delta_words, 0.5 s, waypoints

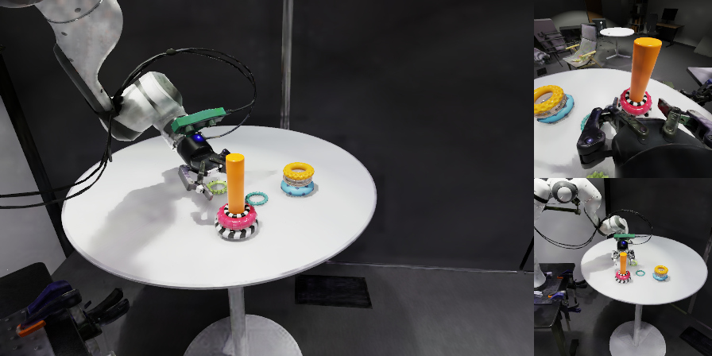R -94 393 647, 62 49 -61, -70 1 -71, 84. Camera 482, 0 48 88, 100 0 0

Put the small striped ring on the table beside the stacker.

R left 2 down 2 near 1 tipaway 0 close 1
